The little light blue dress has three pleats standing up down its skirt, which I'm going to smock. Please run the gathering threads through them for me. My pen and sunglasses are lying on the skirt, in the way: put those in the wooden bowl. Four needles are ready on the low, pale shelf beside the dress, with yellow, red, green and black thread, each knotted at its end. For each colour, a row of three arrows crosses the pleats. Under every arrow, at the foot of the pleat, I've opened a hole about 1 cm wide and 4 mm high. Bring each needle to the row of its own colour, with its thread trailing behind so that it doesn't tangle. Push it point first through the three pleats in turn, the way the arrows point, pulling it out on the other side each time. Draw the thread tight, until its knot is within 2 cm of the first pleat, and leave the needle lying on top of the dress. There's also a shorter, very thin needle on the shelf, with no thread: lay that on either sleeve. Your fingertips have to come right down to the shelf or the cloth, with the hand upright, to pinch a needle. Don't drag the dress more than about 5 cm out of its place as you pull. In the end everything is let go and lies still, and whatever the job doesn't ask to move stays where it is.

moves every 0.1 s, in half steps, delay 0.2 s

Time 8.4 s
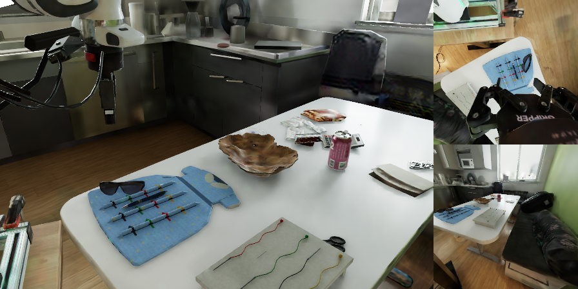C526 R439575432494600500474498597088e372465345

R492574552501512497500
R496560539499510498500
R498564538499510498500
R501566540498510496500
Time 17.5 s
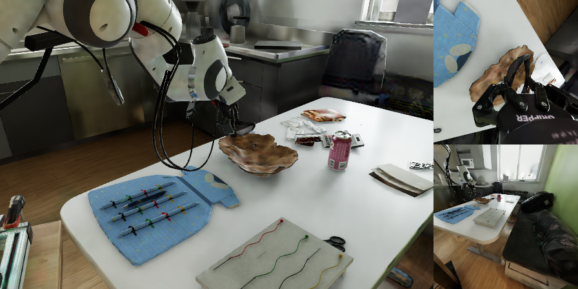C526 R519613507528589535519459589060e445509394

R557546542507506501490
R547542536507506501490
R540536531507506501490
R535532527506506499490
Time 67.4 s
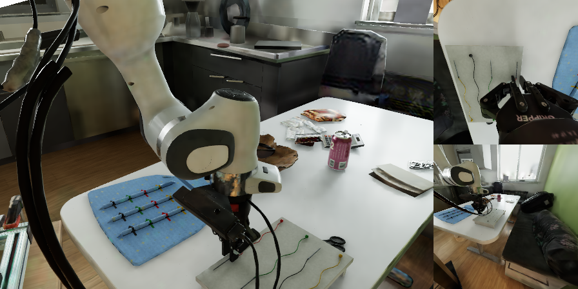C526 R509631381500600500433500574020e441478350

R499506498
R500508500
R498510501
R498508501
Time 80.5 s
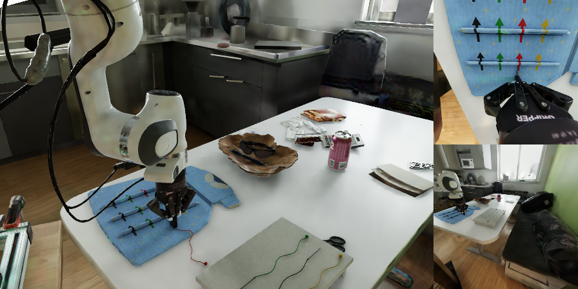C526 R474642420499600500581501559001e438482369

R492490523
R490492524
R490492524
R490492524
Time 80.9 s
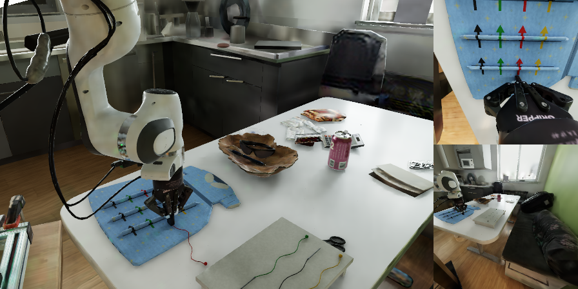C526 R472642422500600500581501559001e438482371

R494492522
R495494516
R500494512
R500494509
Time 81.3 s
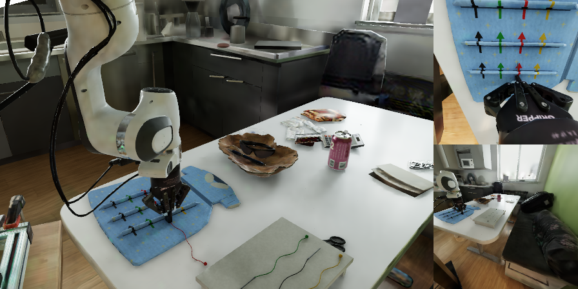C526 R470642424500600500581500559001e437482372

R502494508
R502494508
R502494508
R500494504
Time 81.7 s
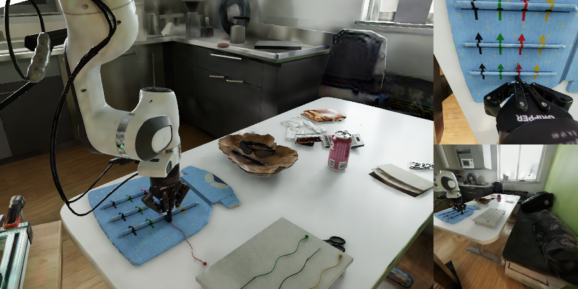C526 R470642425500600500581500559001e437482372

R501496502
hold
hold
hold
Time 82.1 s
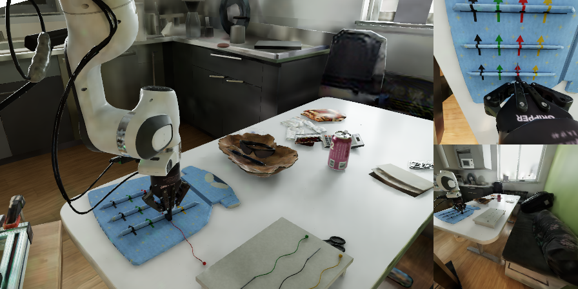C526 R470641426500600500581500558001e437482372

hold
hold
hold
hold
hold
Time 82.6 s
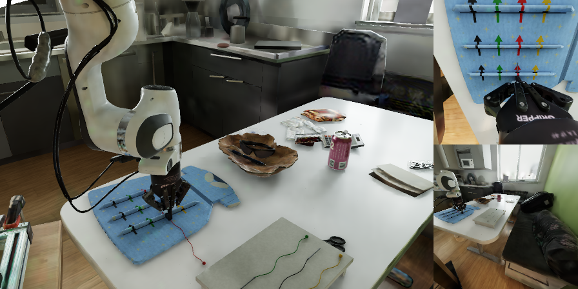C526 R470641426499600500582501558001e437482372

hold
hold
hold
hold
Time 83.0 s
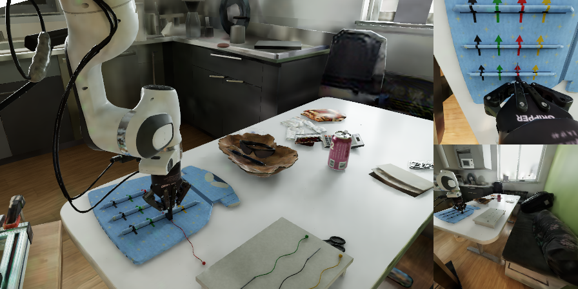C526 R471641426499600500582500558001e437482372

hold
hold
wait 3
R498498501500500500514
hold
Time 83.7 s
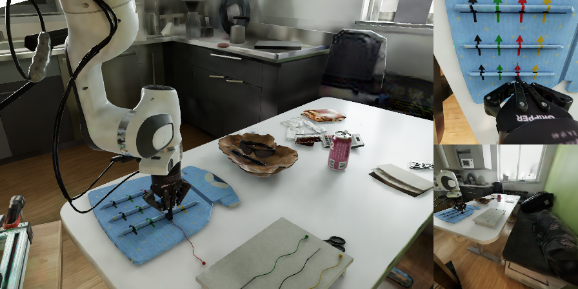C526 R471641426499600500581501558001e437482372

R498494501500500500507
R498492501
R497480499500500500506
R497468499500500500511
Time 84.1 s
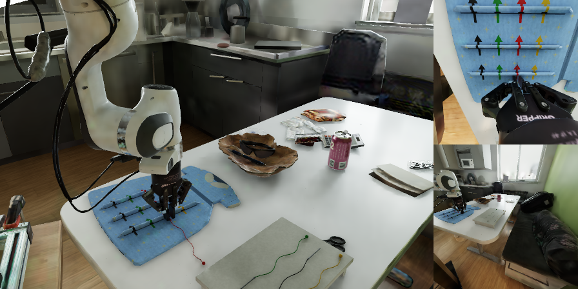C526 R471640426500600500581500558011e436481371

R494464501500500500509
R491464505
R477476521
R470488532
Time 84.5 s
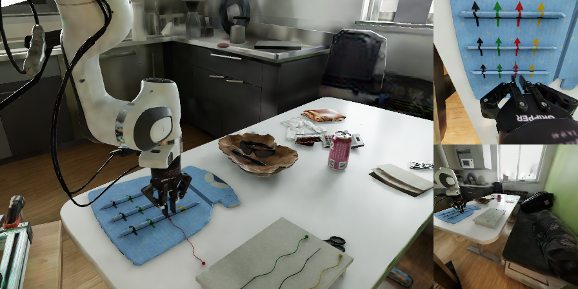C526 R471636426499600500581500558020e434479370

R466498539
R470508537
R476512531
R488518520
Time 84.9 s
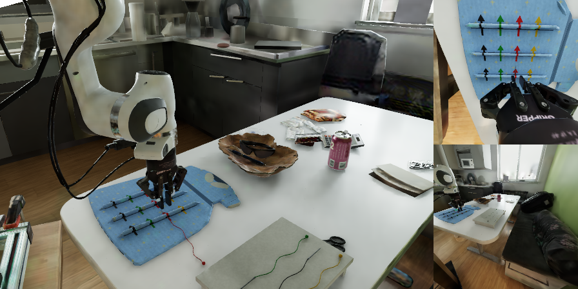C526 R467634430500600500580500560020e431477370

R500524512
R506524506
R507530505
R506534506
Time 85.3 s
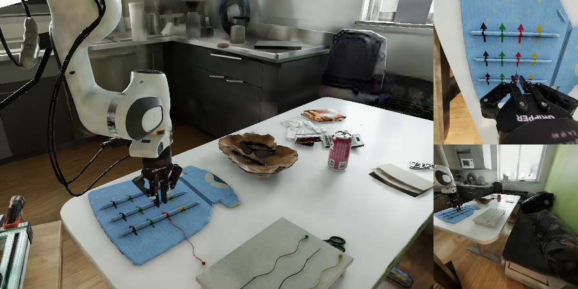C526 R465634432499600500580500560020e430477371

R505534509
R507536512
R508538514
R510534518
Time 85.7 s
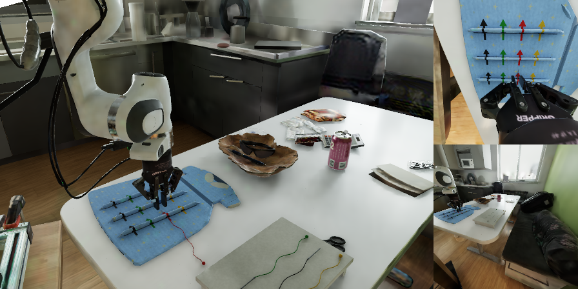C526 R465635430499600499581502559020e431478372

R508532519
R509526520
R509524520
R511522519
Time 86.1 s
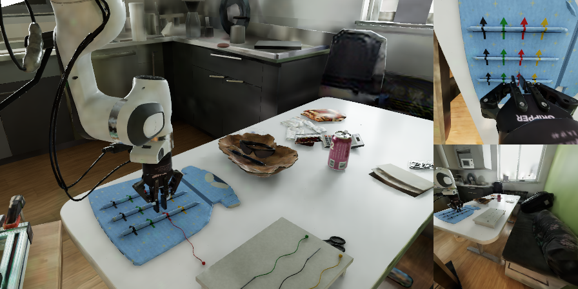C526 R464637430498600499581502559020e432479373

R510522518
R506522515
R503516510
R501510506
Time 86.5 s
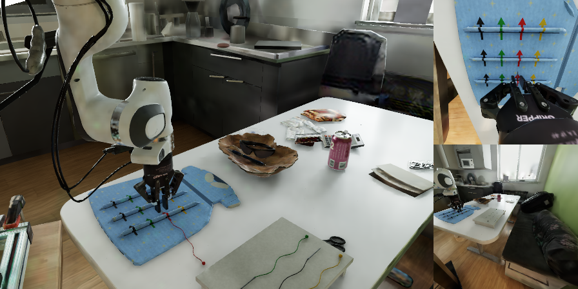C526 R465638431499600499581501558020e433480374

R502502504
R503496501
R502494499
R501494497
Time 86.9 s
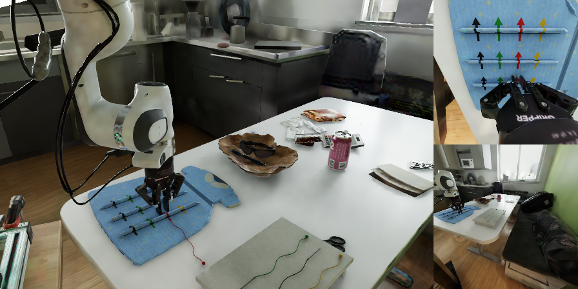C526 R465641433499600500581501558020e435482375

R498494496
R498494496
R498494496
R498494496
R498494496
R498494496
R498496496
R497496495
R497498495
R497498495
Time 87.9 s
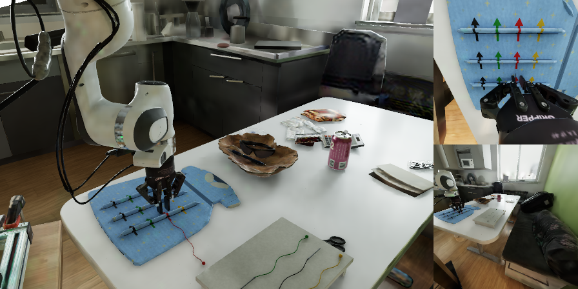C526 R466640433500600500581500558020e435482375

R498500496
hold
hold
hold
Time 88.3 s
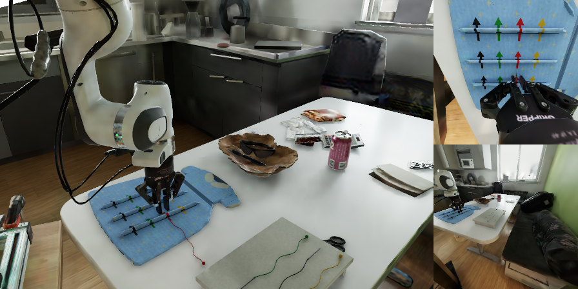C526 R466640433500600500581500558020e434482375

hold
R501506502
R503512501
R503512501
R504512503
R502512504
R502512504
R502512504
R502512504
R502512504
R501512506
R502508508
R505506509
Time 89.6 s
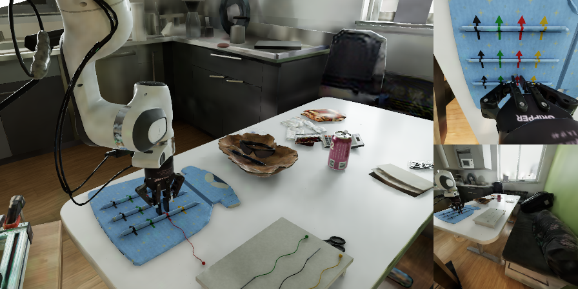C526 R465641432500600499581501558020e435482375

R504502507
R503500505
hold
hold
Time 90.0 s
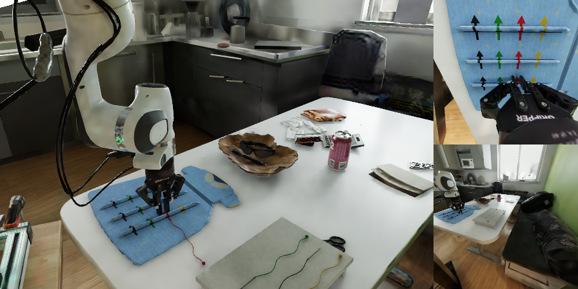C526 R466642433499600500581501558020e435483376

hold
R499498498500498500480
R499500498500498500480
R499500498500498500483
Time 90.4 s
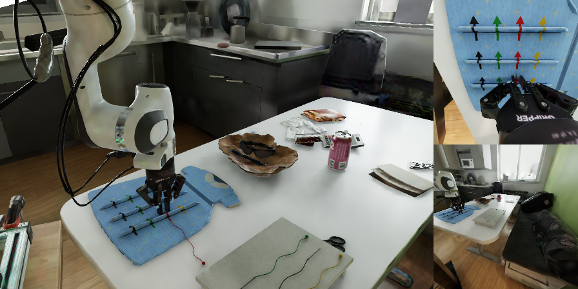C526 R466642433500600500581500558018e435483376

R499500498500498500494
hold
hold
hold
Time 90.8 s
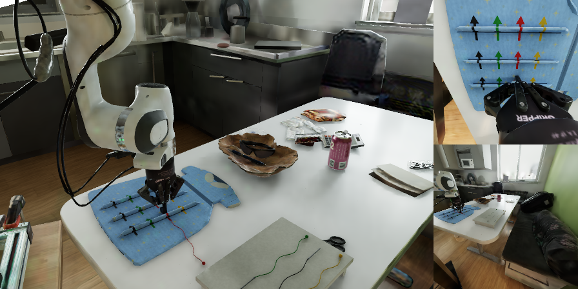C526 R466642433500600500581500559001e435483376

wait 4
R498496501
R495492503
R488492511
R484492520
R485492518
R485492522
R486492521
R487492523
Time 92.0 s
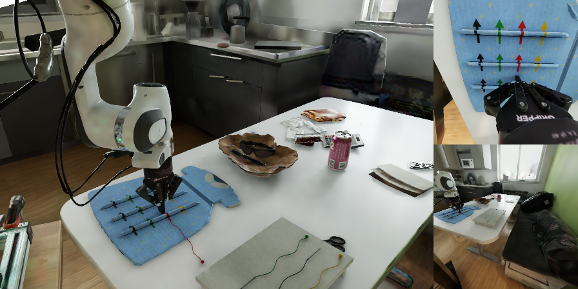C526 R464642434500600500580500560001e435483377

R487494523
R486494524500506500500
R486496524498506501500
R489496522498506501500
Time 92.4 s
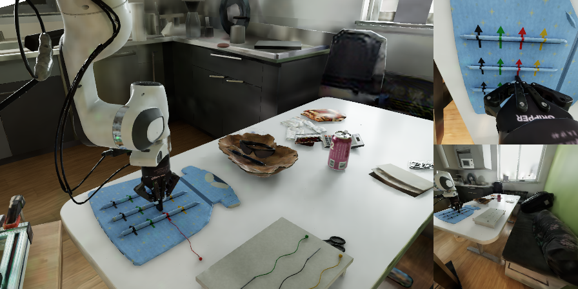C526 R462641436500600500579500561001e434483378

R494496515498506501500
R499498510498506501500
R499498507498506501500
R498498505498506501500
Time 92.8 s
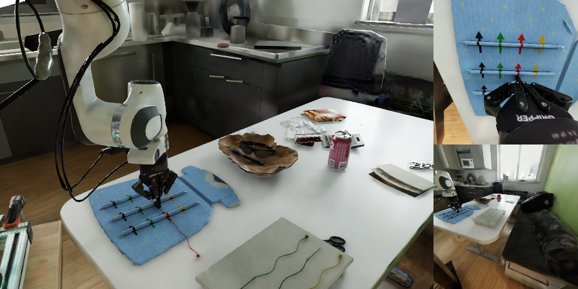C526 R461641439500600501579499561001e433483379

R498498505498506501500
R498498505
R497500504
R497500504
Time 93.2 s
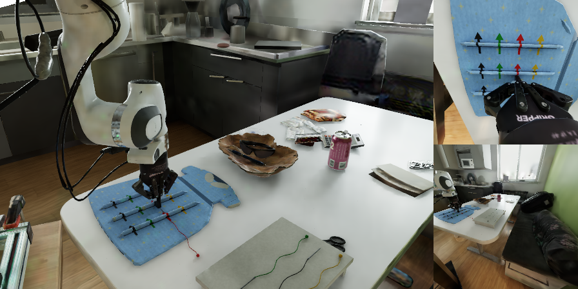C526 R461641439500600501580499560001e433483379

R497500504
hold
hold
hold
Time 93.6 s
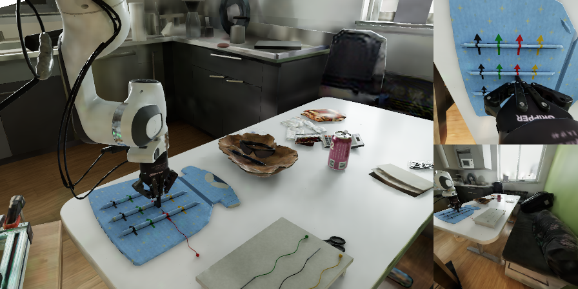C526 R461641439500600500581500559001e433483379

hold
hold
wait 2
R499500498500500500514
hold
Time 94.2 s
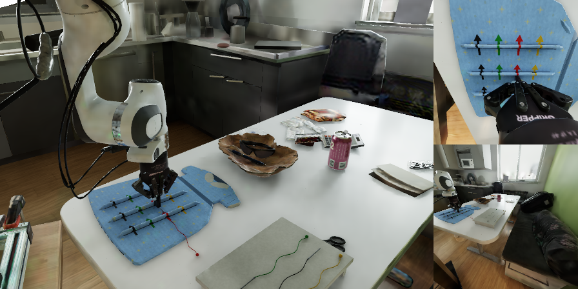C526 R461641440500600500581500558001e433483379

R501496497500500500506
R501492497
R503484494500500500506
R505476493500498500511
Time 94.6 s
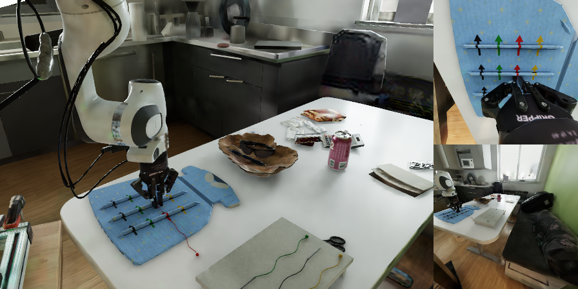C526 R461641440500600500581500558012e433483379

R514476479500498500509
R521476468
R525480459
R522484456
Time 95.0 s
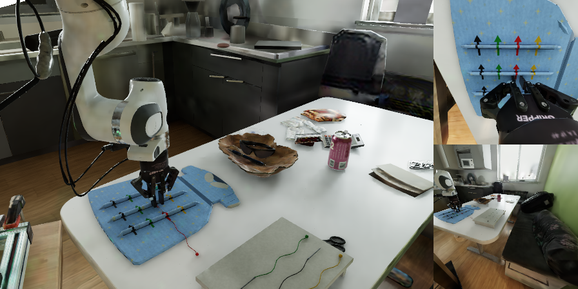C526 R461640440499600500582501558020e433483378

R514488458
R509492463
R507494467
R504498473
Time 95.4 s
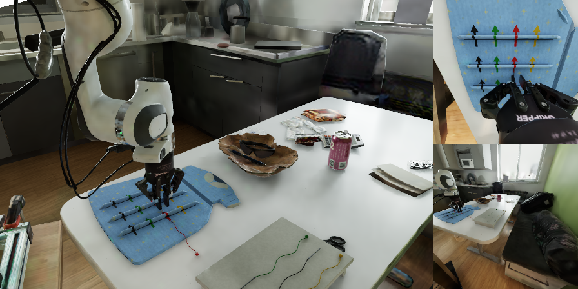C526 R465640436499600500582501558020e434482376

R502502478
R503504480
R503502485
R503502485
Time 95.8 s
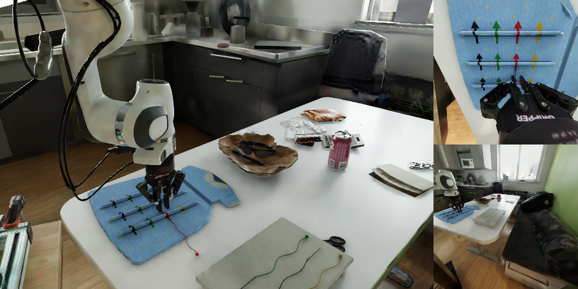C526 R465640435499600499582502557020e435482376

R504502486
R504502486
R502502487
R501500490
R501500493
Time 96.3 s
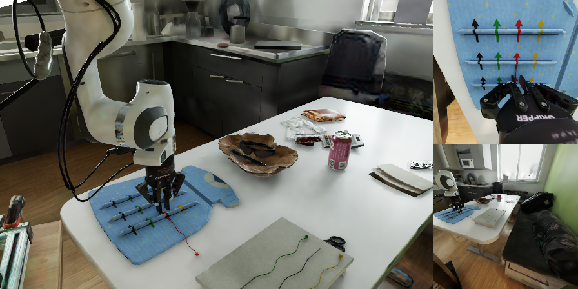C526 R466640434499600499582502557020e435482376

R501498497
R502496499
R503496501
R502496499
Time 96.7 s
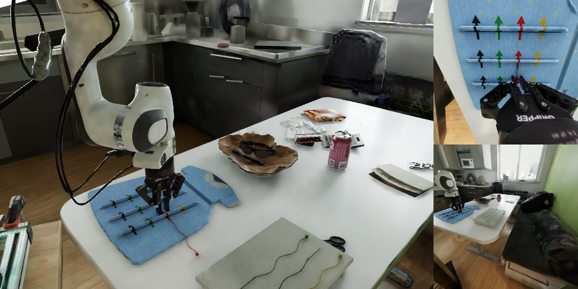C526 R466641433499600500581501558020e435482375

R502496499
R502496499
R500496500
hold
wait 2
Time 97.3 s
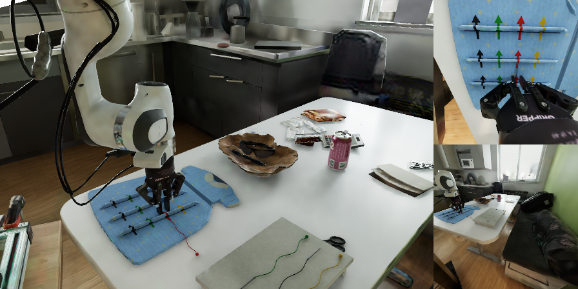C526 R466641433499600500581500559020e435482375

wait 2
R498506501
R496512502
R496512502
R497510504
R498510505
R498510505
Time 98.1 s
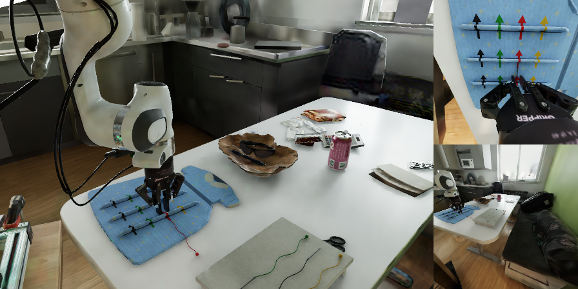C526 R465641432500600500581500559020e434482376

R500510504
R498508505
R498508505
R498508505
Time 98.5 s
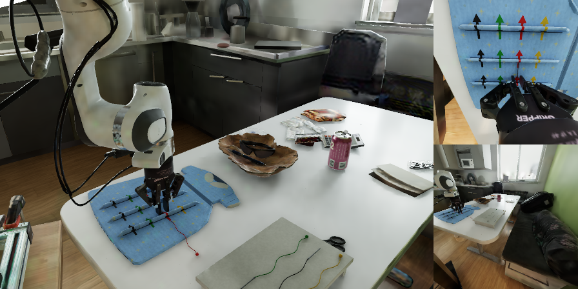C526 R465641432500600499581500559020e434482376

R500508504
R500506504
R502504504
R505502504
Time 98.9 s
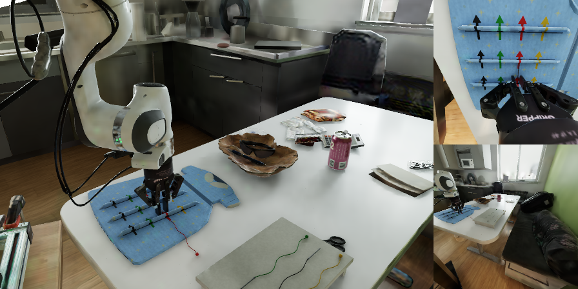C526 R465641432500600500581500559020e434482376

R505500504
R504500503
hold
hold
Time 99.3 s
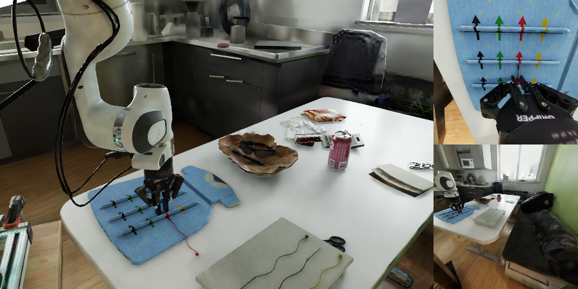C526 R465642433500600500581500559020e435483376

hold
R502502499
R501504497
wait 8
R499504498500500500480
R499504498500500500480
R499500498500500500483
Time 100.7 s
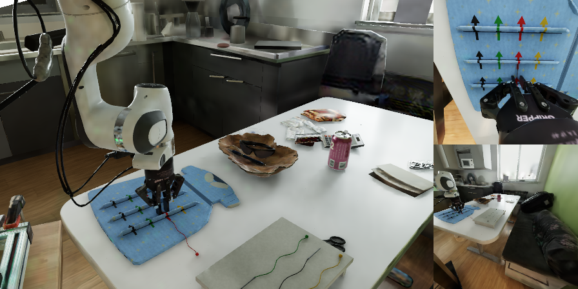C526 R465642433500600500581500559019e435483376

R496494497500500500493e494494497
R496494497
R496494497
R495494498
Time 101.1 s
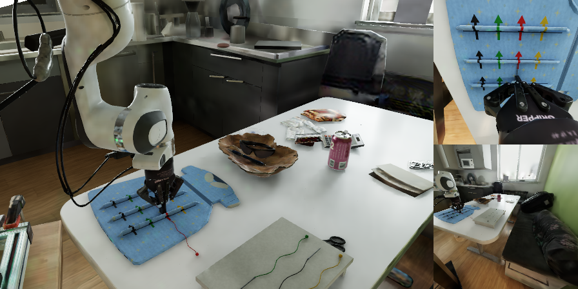C526 R465642433500600500581500559001e435483377

R495494498
R495494498
R495494498
R495494498
R494490501
R491488505
R486486512
R481484519
R483484519
R484484520
R488486520
R488488520
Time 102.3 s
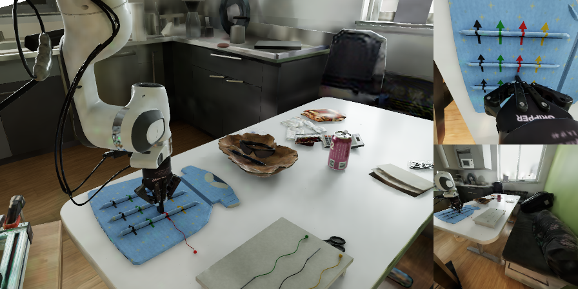C526 R463642435500600500580500560001e434483377

R486488521
R486490524
R486490524
R489490522
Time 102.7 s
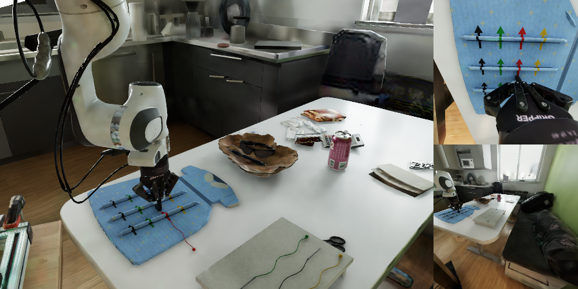C526 R462641437500600501580500559001e433483378

R493490517
R498490513
R501490511
R503490510
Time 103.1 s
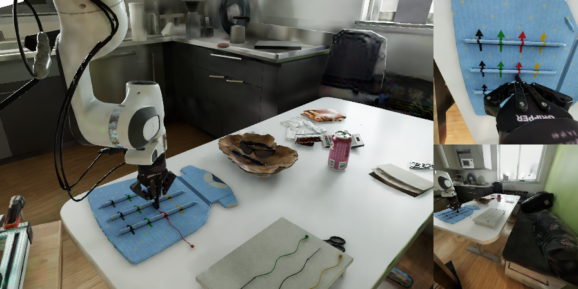C526 R460641438500600501580500560001e433483379

R503492510
R504492507
R504494503
R502496499
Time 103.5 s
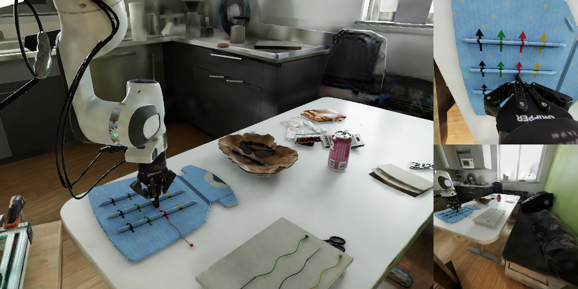C526 R460641439500600500581500559001e432483379

R501498497
R500498496
R500498496
R500498496
R500498496
hold
hold
R496500497
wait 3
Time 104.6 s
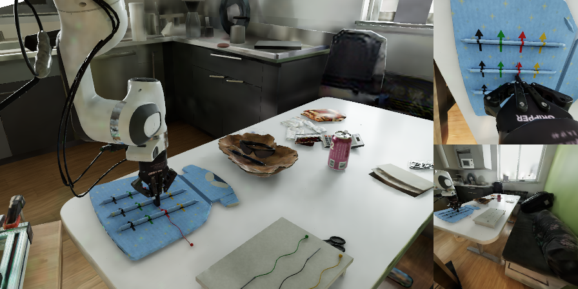C526 R460640440500600500581500558001e432482379

hold
hold
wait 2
R500504500500502500514
R498508501500504500500
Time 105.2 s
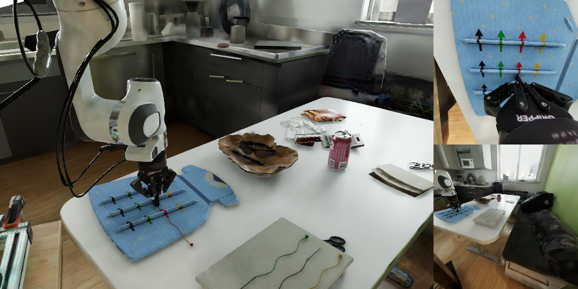C526 R460640439500600500581500558001e432482379

R500504500500504500506
R500500500
R500486500500502500505
R500474500500502500511
